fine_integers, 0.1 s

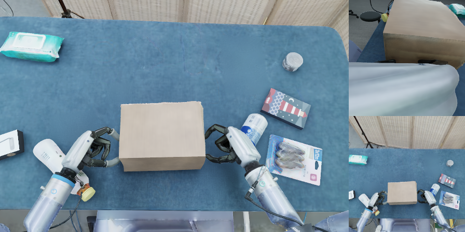R 335 -109 95, -2 90 -43, 100 6 7, 42, tips -9 99 110, -24 136 132, -26 82 77, -42 82 68, -57 81 56. L 320 136 99, 9 -98 -20, 99 8 7, 41, tips 7 94 117, 25 131 139, 34 77 102, 40 80 69, 56 80 59. Camera 148 7 758, 38 -3 -92, 2 -100 4
33451,-10857,9490,-14566,-16122,-9974,4154,-904,9857,11005,-2431,13559,13203,-2630,8207,7725,-4185,8203,6832,-5668,8092,5615,31963,13560,9876,13226,13465,-9924,4139,706,9389,11653,2455,13052,13924,3356,7727,10195,3975,8023,6919,5555,8033,5868

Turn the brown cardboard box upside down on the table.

33516,-10173,11696,-14204,-14622,-9205,3936,-913,9842,11028,-2432,13589,13206,-2630,8207,7725,-4185,8203,6831,-5668,8093,5614,32273,13171,12081,12326,13902,-11513,3909,712,9369,11677,2454,13092,13930,3356,7727,10195,3975,8023,6919,5554,8033,5867
